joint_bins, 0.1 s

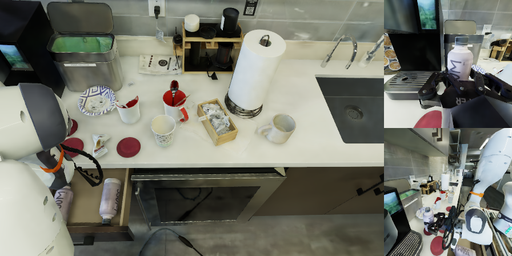R joints 12 25 25 -141 -146 100 -18, 567 262 300, 100 3 -7, 3 -100 0, 63. Camera 13 -203 1047, 56 -3 -82, 2 -100 5

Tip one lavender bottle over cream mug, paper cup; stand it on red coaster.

128 130 127 129 127 127 128 68
